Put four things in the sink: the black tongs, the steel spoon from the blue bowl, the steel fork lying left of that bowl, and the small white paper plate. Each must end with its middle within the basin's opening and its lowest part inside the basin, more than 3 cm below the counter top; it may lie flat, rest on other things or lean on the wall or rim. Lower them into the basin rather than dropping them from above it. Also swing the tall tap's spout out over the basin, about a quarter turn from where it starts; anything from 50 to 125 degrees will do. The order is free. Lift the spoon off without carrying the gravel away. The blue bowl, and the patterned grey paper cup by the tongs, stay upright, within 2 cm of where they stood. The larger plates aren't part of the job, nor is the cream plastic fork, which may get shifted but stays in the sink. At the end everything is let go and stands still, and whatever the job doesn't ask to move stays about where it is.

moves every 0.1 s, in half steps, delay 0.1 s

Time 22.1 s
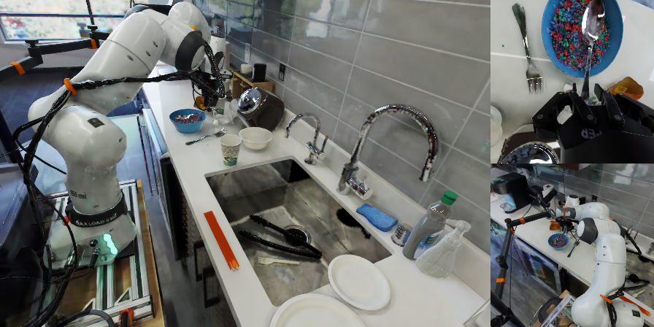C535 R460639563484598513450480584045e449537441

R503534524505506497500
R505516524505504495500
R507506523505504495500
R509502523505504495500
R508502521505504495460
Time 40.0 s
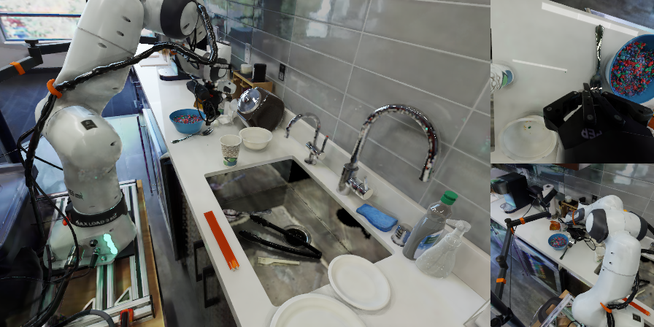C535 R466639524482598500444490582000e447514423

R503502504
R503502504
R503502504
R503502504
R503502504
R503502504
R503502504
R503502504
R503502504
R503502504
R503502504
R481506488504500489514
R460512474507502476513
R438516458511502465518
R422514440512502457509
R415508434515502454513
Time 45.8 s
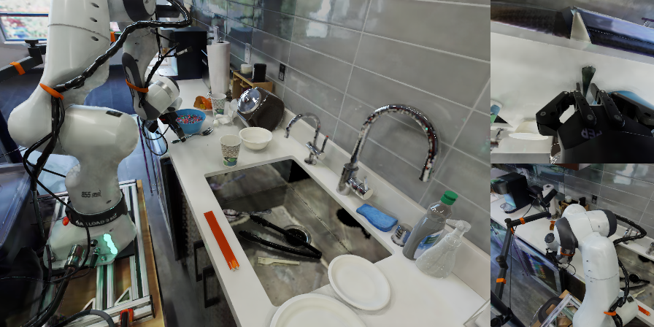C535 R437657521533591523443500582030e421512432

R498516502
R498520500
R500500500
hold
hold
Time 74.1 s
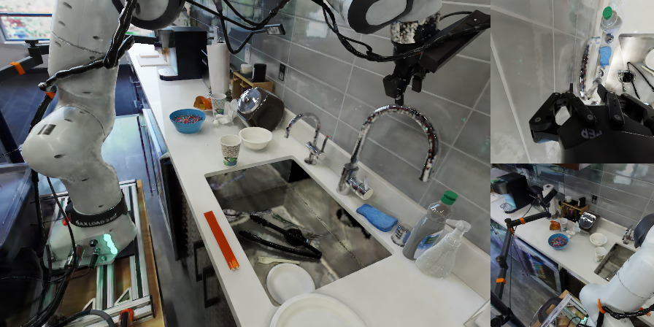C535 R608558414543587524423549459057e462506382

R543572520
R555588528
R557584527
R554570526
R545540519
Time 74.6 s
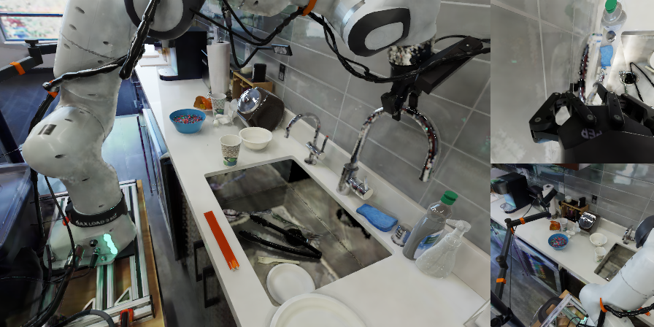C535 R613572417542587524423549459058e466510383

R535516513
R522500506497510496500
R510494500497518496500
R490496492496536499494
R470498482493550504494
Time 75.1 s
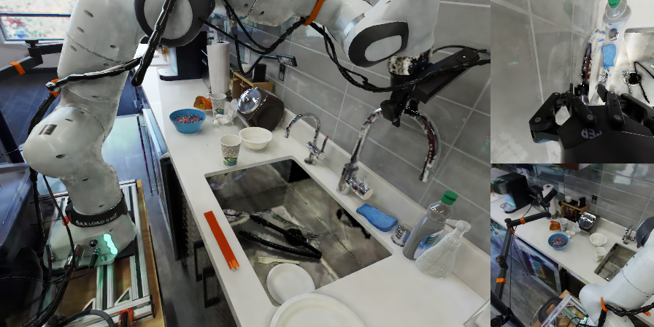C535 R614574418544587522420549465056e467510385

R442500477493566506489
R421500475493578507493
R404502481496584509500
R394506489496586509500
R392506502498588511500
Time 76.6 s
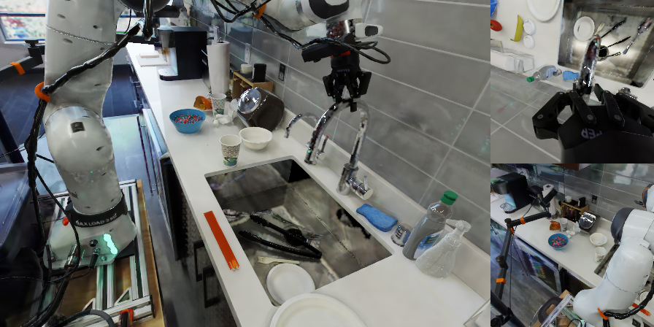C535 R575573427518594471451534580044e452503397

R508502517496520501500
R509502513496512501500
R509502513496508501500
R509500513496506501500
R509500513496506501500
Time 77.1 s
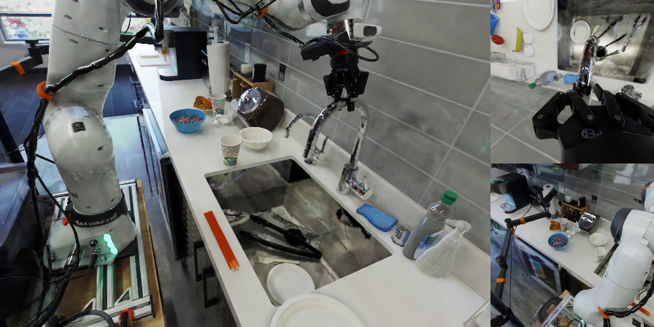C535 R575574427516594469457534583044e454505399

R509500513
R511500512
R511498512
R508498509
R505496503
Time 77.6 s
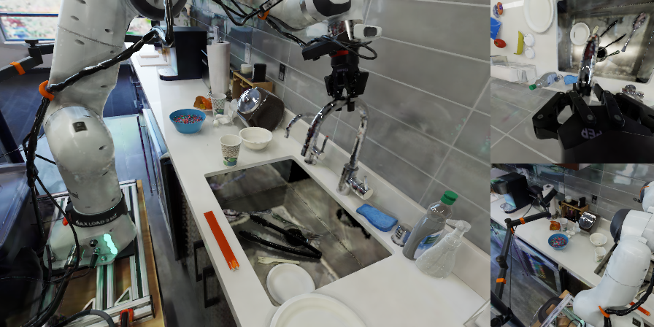C535 R576574429514593467459536584044e456506401

R502494502
R502494500
R502494500
R502494500
R502496498
R500498498
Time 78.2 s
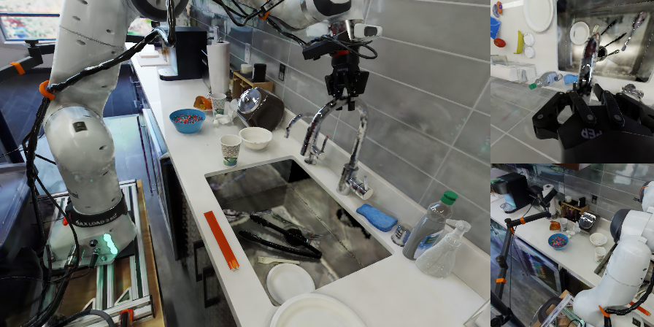C535 R576574429514593468459535584044e456507401

R499498496
R499498496
R499498496
R499498496
R499498496
R499498496
R499498496
R499500496
R499502494
R499502494
R497504495
R495482505500500500518
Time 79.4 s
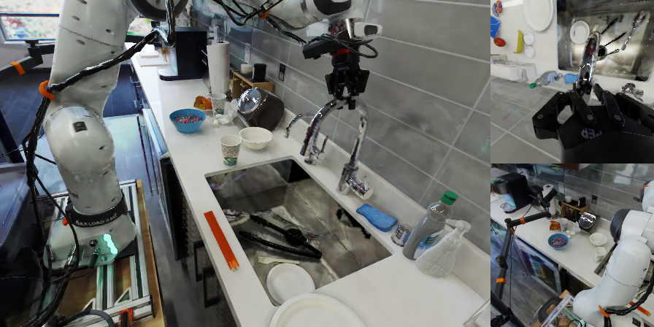C535 R576573429515594468459535584044e456506401

R493460514500500500518
R474424522500500500514
R454394526498500502505
R428390519
R414396510
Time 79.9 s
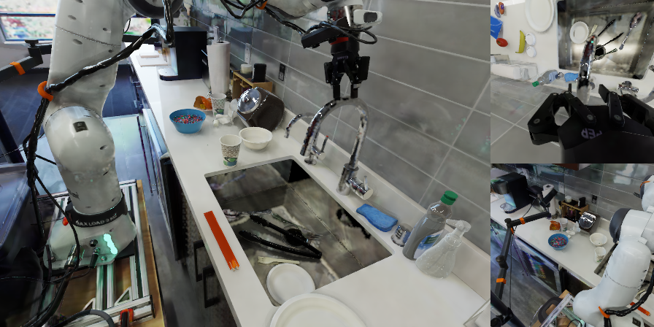C535 R572562432516594469459535584063e453504400

R433432500
R456464493
R476492491494502501500
R488508490492502502500
R491510494492502502500
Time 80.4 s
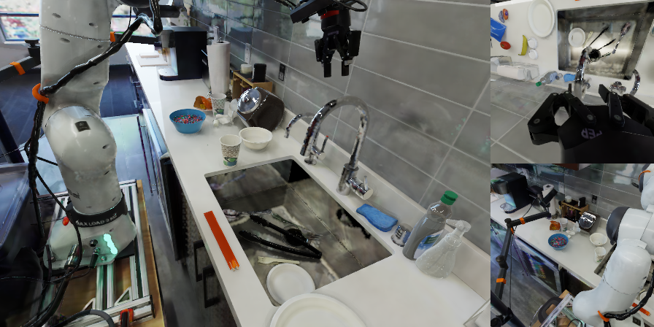C535 R565553432515594470458534584063e448501398

R493504497494502501500
R494498501
R498494502
R500494502
R502494500
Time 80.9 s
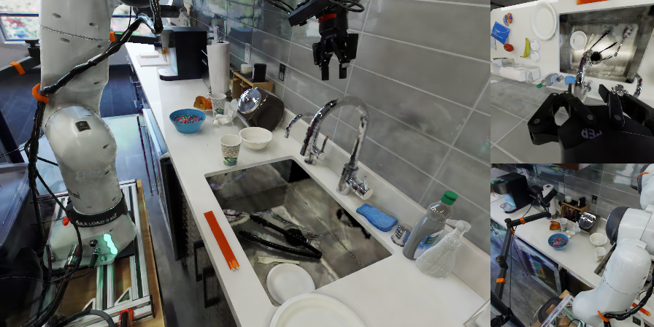C535 R563554432515593467458536584063e447501398

R502494500
R502494500
R502494502
R502496502
hold
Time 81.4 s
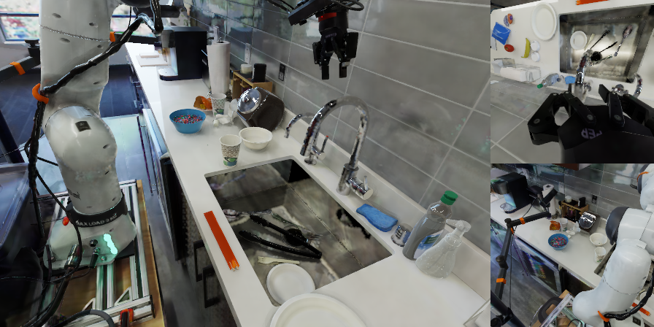C535 R564553432515593468459536584063e447501398

hold
hold
hold
hold
hold
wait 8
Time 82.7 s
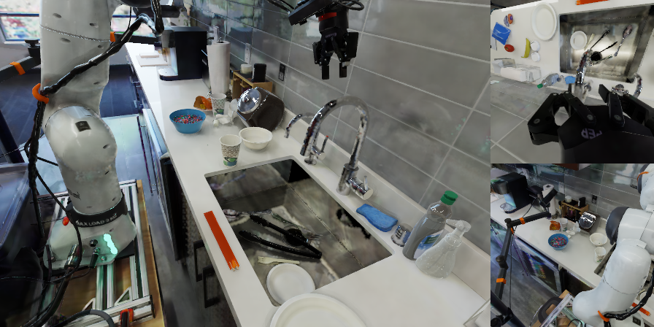C535 R564553432515593467459536584063e448501398

hold
hold
hold
hold
hold
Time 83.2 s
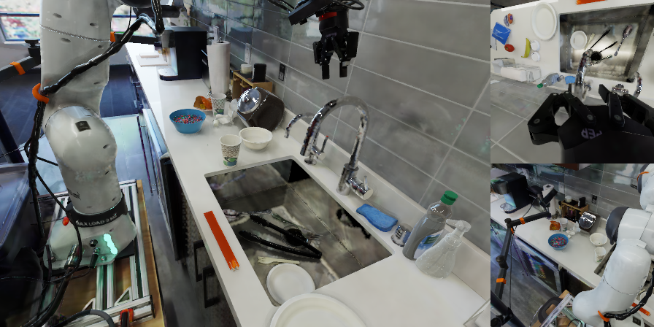C535 R564553432515593467459536584063e448501398

hold
hold
hold
hold
hold
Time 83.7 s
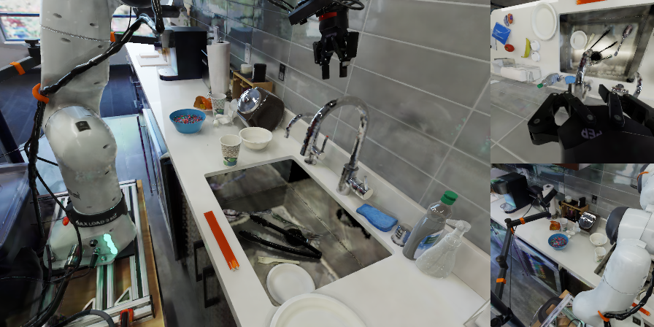C535 R564553432515593467459536584063e448501398

done
